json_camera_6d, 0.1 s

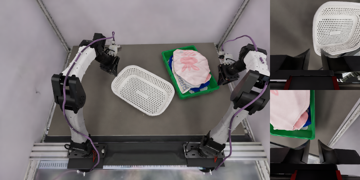R 507 -44 883, -18 30 94, 97 -12 22, 32. L -128 -103 892, 45 25 86, 78 36 -51, 40. Camera 860, -4 -49 -87
{"right": {"position": [0.507, -0.044, 0.883], "rotation": [-0.179, -0.945, 0.273, 0.967, -0.119, 0.223], "gripper": 0.032}, "left": {"position": [-0.128, -0.103, 0.892], "rotation": [0.434, -0.900, 0.036, 0.781, 0.357, -0.512], "gripper": 0.040}}

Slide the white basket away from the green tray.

{"right": {"position": [0.503, -0.041, 0.896], "rotation": [-0.184, -0.941, 0.284, 0.970, -0.128, 0.206], "gripper": 0.032}, "left": {"position": [-0.128, -0.103, 0.892], "rotation": [0.435, -0.900, 0.037, 0.781, 0.356, -0.514], "gripper": 0.040}}
